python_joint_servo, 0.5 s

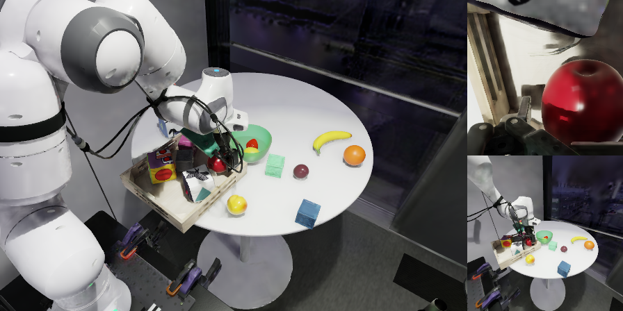R joints -3 16 6 -134 -3 151 19, 519 28 34, 0 0 -100, 22 98 0, 87. Camera -33 -419 773, 58 41 -70, 58 -81 0
arm.servo_j([-0.058, 0.274, 0.111, -2.342, -0.060, 2.627, 0.338])
arm.gripper.move(0.087)

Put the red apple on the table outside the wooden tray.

arm.servo_j([-0.054, 0.274, 0.107, -2.348, -0.065, 2.632, 0.343])
arm.gripper.move(0.084)
